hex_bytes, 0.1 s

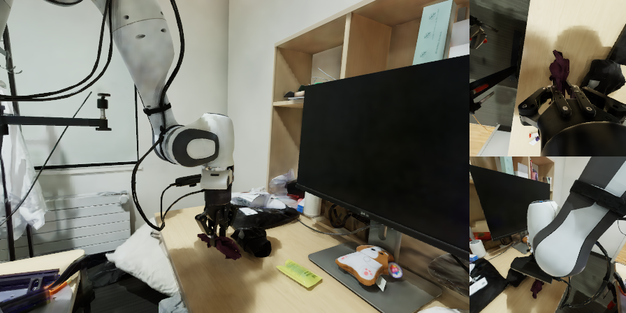R -41 327 599, 1 100 2, 74 -2 68, 27. Camera 387, 0 15 99, 100 -2 0

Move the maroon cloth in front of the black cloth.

8308118378028038C5FEC
